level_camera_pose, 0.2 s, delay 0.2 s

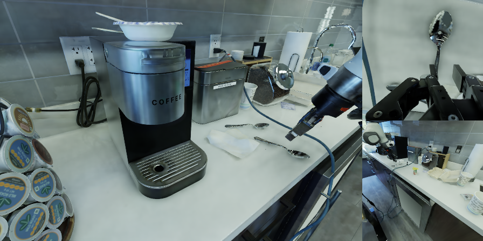R 349 297 453, -27 92 28, -72 0 -70, 30. Camera 367, 1 49 87, 100 -1 0
R587574363473592528428500430030

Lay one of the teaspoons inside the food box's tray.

R584582367472591529428499431031
